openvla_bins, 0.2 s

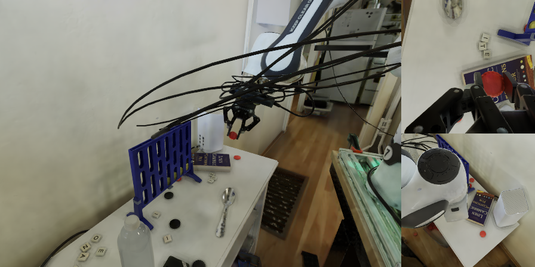R 121 3 754, -29 90 33, -93 -34 13, 32. Camera 503, 1 -91 -42

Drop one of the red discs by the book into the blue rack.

104 117 112 154 94 105 0
